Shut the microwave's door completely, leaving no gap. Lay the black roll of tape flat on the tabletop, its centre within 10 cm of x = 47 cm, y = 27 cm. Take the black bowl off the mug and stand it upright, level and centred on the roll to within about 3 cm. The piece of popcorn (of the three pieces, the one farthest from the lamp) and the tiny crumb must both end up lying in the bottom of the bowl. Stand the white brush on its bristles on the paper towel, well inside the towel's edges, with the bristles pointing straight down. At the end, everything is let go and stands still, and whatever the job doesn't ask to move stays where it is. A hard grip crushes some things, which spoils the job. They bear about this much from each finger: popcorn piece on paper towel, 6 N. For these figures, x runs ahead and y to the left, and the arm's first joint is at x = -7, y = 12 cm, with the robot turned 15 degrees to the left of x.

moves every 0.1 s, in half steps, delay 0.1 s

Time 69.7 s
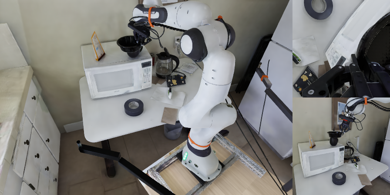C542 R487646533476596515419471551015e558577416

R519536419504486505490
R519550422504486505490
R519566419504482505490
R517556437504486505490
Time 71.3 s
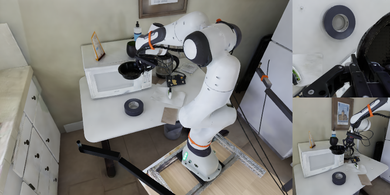C542 R491683510473596508409471529015e558574406

R502584490502490506490
R502586490502488506490
R504596489504488505490
R504578489504490505490
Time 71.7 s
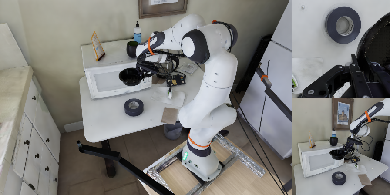C542 R492695508472596506407471524015e558576412

R504582489504490505490
R504584489504490505490
R505594488504488505490
R504576489504492505490
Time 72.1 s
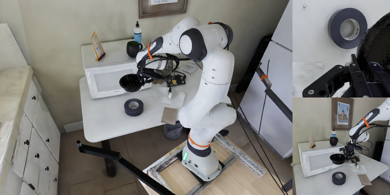C542 R492707507471596505406471519015e557578419

R505582490504490505490
R505584490504490505490
R506594489504488505490
R508576491503492503490e489528545
